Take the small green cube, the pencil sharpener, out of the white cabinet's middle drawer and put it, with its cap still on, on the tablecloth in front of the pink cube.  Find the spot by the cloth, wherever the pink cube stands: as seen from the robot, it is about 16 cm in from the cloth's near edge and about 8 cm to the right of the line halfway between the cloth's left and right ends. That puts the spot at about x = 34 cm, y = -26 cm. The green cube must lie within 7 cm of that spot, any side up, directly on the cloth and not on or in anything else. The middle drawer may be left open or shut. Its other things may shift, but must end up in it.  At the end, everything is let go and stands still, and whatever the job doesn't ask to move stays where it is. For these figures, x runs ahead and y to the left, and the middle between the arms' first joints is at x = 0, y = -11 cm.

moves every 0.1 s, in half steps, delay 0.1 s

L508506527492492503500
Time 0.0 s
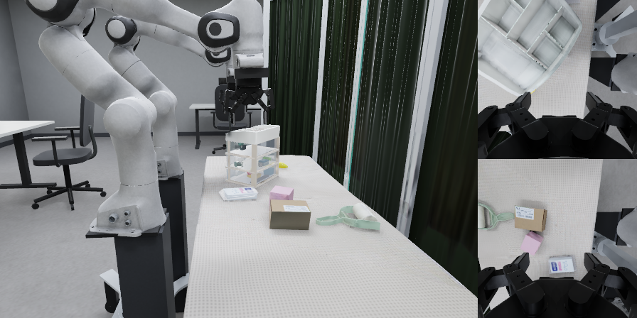C515 R510534472503600503400503491085e389453460 L496539596498600498401498488085e380452586

L518514554487484505500
L524520576482476507500
L532534586476474509500
L539544587472476510500
L540552583472478510500
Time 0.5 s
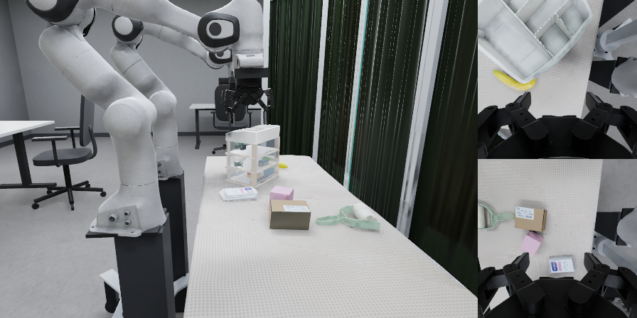C515 R510534472503600503400503491085e389453460 L498541605497599490403495477085e385450587

L542566575470480509500
L540576568469480506500
L539582561469482506500
L534590547467482501500
L532596538467482496500
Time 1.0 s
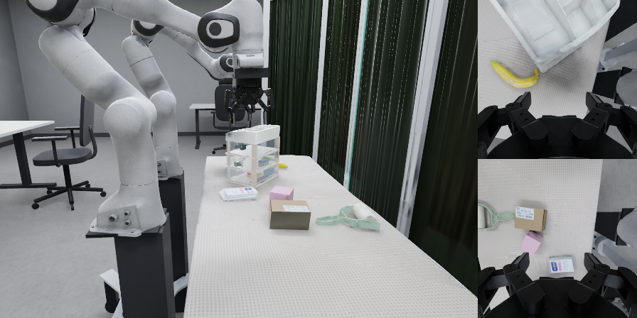C515 R510534472503600503400503491085e389453460 L503552618498596471407487466085e402446593

L527592529469484495500
L520596515469482491500
L516598503469480486500
L512578498475484487500
L501578487477482483500
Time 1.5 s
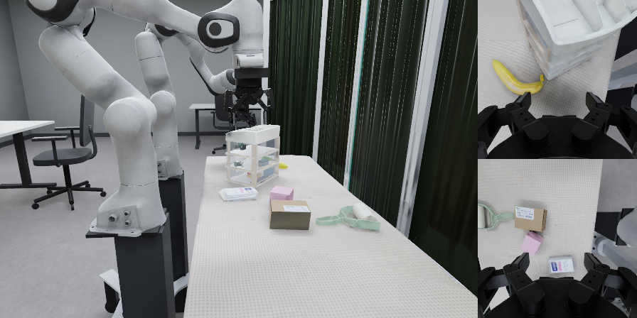C515 R510534472503600503400503491085e389453460 L506567621508587451411484457085e417445598

L498576480476478481500
L494572469474474474500
L487570464473470471500
L483562464476468470500
L481552463478468471500
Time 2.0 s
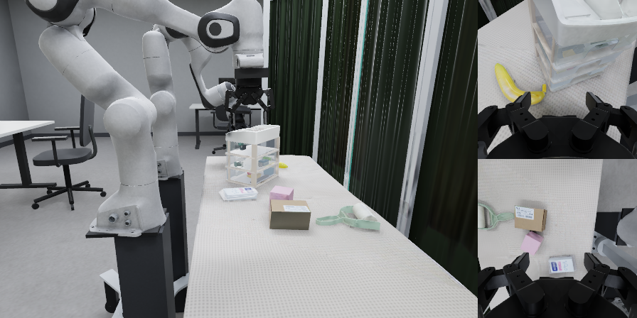C515 R510534472503600503400503491085e389453460 L507578616530574440417489445085e425446600

L480542465480466470500
L480534465482466471500
L483524473487476479500
L483516475487478479500
L488508477487480479500
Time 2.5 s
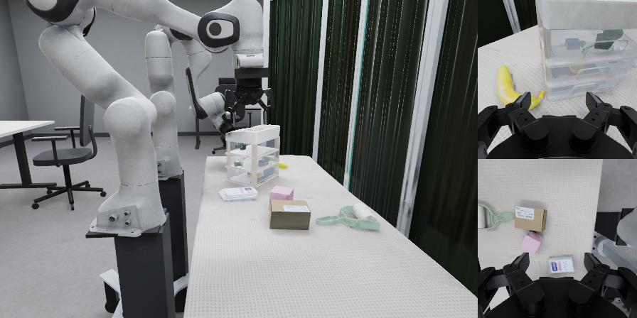C515 R510534472503600503400503491085e389453460 L504585610554560441428495430085e428446602

L489506480486480477500
L489506484490484483500
L489506486490484483500
L489504486490482483500
L489504484489480480500
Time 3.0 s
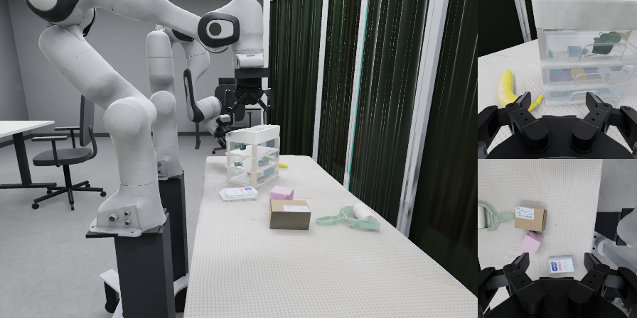C515 R510534472503600503400503491085e389453460 L503585607566550444436498423085e429447602

L487504486489480480500
L489504491493486486500
L491504496495492491500
L496502500498496495500
L497502503498496495500
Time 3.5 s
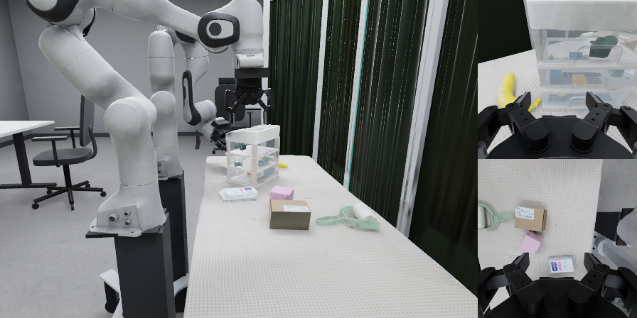C515 R510534472503600503400503491085e389453460 L502586604574543448442499418085e432447603

L497502503498496495500
L497502503
L496504500
L496504498
hold
